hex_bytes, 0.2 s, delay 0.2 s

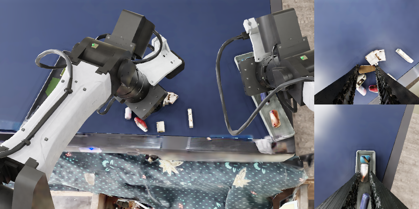R 154 808 533, -17 82 54, 96 1 28, 23. L -51 818 482, 28 93 25, 67 0 -74, 39. Camera 940, -4 87 50, 100 5 0

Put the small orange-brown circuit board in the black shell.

8767FE733800876800C3582B81577781E843814A05
